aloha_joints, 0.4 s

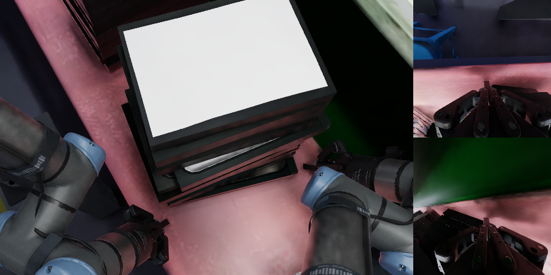R joints -63 -125 -104 -41 131 44, 518 -26 24, -29 58 -76, -39 -80 -46, 0. L joints -147 -95 -149 -17 117 -237, 181 36 26, 46 13 -88, -5 99 13, 0. Camera 219 -84 831, 17 28 -95, 85 -53 0
[-2.566, -1.659, -2.599, -0.295, 2.047, -4.129, 0.00, -1.108, -2.176, -1.813, -0.718, 2.280, 0.774, 0.00]

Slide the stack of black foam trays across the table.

[-2.524, -1.622, -2.659, -0.237, 2.035, -4.042, 0.00, -1.095, -2.175, -1.817, -0.684, 2.269, 0.836, 0.00]
